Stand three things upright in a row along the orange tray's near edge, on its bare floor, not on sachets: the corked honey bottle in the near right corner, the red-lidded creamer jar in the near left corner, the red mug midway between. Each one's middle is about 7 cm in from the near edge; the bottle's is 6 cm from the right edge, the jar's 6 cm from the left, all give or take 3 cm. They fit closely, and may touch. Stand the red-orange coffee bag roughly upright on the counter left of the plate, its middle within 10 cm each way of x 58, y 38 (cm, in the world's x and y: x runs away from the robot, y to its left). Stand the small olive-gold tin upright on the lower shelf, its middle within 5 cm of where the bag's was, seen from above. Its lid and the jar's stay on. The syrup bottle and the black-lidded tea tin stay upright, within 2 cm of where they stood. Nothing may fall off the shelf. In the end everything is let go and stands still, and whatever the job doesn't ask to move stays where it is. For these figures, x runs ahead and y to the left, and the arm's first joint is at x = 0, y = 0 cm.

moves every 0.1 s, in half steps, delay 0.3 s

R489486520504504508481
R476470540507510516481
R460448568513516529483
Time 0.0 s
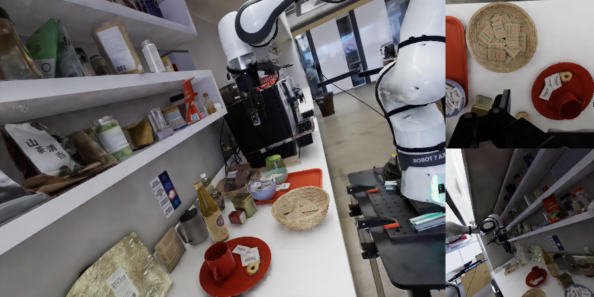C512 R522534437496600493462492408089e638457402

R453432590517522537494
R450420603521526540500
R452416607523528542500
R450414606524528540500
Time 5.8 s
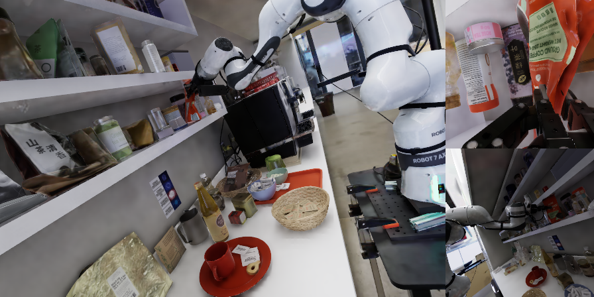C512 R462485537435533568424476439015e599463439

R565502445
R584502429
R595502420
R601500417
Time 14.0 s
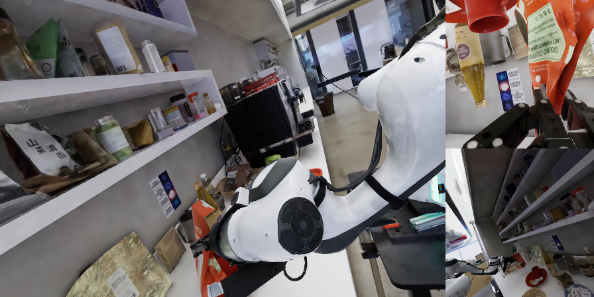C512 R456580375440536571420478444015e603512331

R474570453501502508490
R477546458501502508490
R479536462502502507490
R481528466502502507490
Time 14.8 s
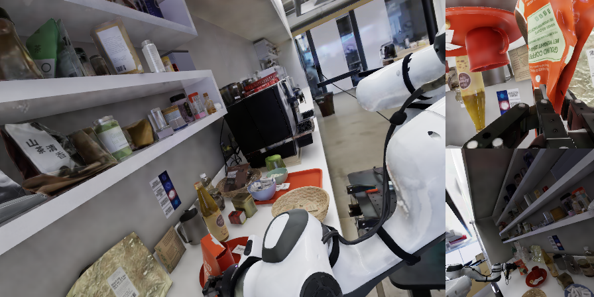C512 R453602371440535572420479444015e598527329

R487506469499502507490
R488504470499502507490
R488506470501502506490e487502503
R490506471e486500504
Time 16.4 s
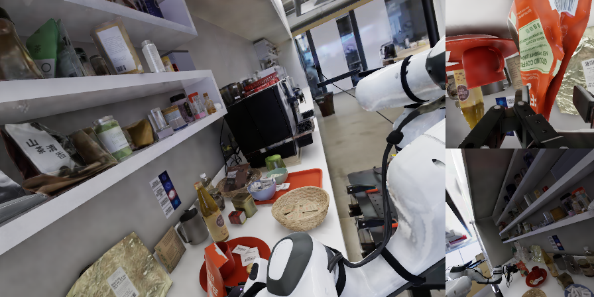C512 R451610366439533572420476444055e594533330

R503494503
R504496501
R506498502
R506498502
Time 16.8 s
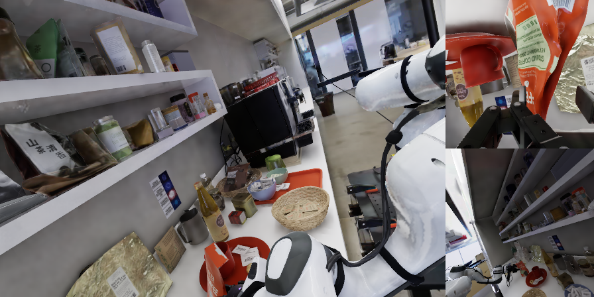C512 R451609366439533572421476444058e594533330

R504500501
R503500500
R504502498
R504502498
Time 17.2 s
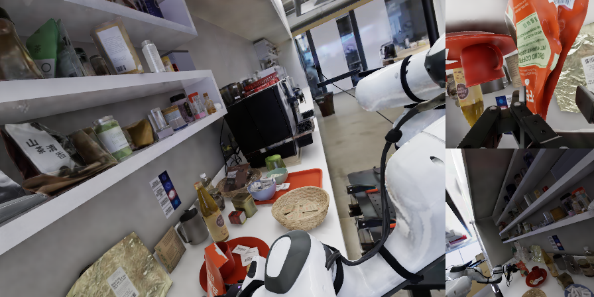C512 R451609367440533572420476445058e594532330

hold
hold
hold
hold
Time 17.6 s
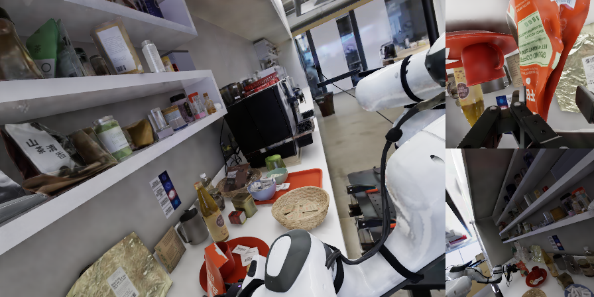C512 R451608367440533572420476445058e594532330

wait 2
R513484477
R528466456496500499500
R549440427494500498500
R569418409495500496500
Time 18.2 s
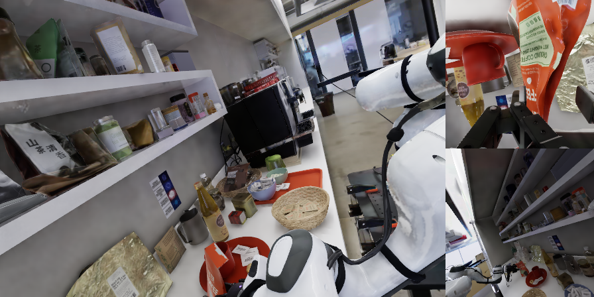C512 R452608366440533572420477444058e595531329

R579400441491500492500
R584392478489498488500
R567410539487498487510
R548434577487498484510
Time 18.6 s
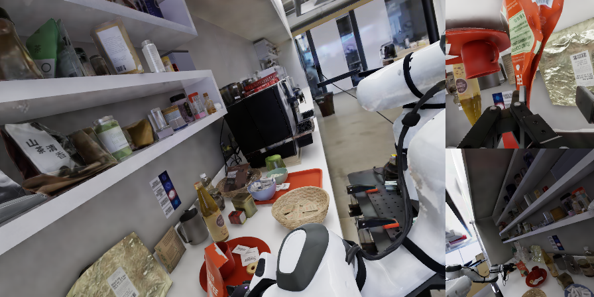C512 R457601355438535570422476443058e601525329

R531454595487494484508
R519472578489494488500e512442520
R518472574490494490500e512448520
R519468569491494492500
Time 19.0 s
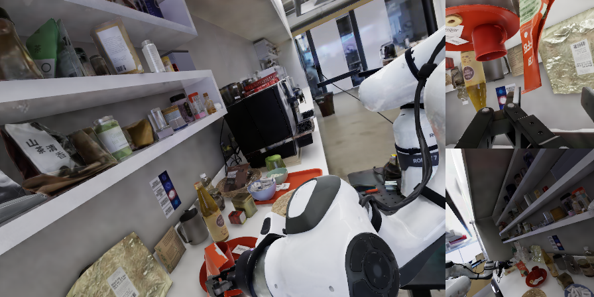C512 R466587358439541568421477443068e611510330

R520462573491494492500
R516468559491494495500
R516466562489494494500
R514462565491492492500
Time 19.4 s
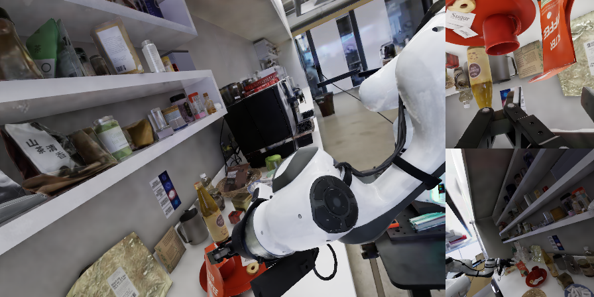C512 R468582370440547564421480442068e611502334

R515456574489492491500
R513464560491494492500
R514464563491494492500
R514462563491494492500
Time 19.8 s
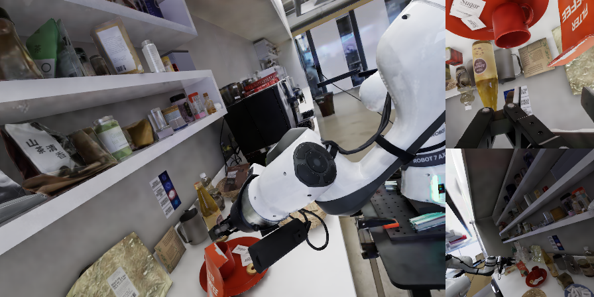C512 R470578381440552561422481440068e612495337

R513458573489492491500
R510464557489494494500
R511464560489494494500
R512462561489492494500
